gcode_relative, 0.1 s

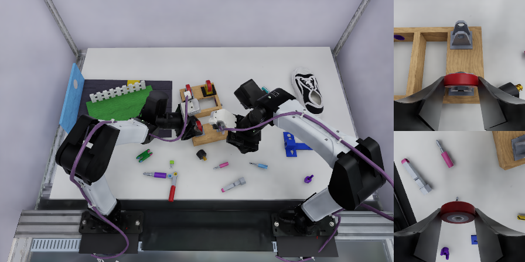R 225 -114 131, 0 39 -92, 99 -11 -4, 45. L 322 30 77, 23 -90 -38, -97 -25 0, 46. Camera -181 12 955, 48 2 -88, 1 -100 -2

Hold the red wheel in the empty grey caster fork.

T1 G91 G1 X8.3 Y2.4 Z1.4 A3.9 B0.3 C1.0 S33.7
T2 G91 G1 X0.0 Y0.0 Z0.0 A0.0 B0.0 C0.0 S34.5
